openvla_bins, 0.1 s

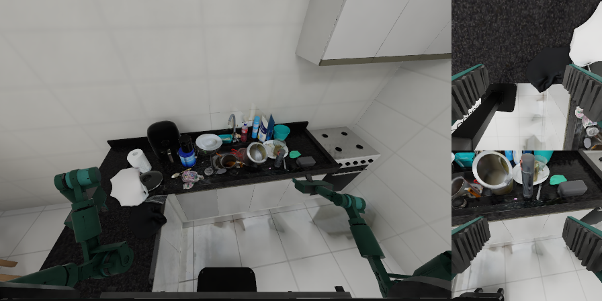R 459 182 892, -1 -6 100, 100 -1 1, 80. L -559 306 654, -19 71 68, -14 -71 69, 80. Base. Head 0 45. Camera 1041, -1 -71 -71

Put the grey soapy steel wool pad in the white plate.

128 128 128 128 128 128 255 128 128 128 128 128 128 255 132 127 127 128 128
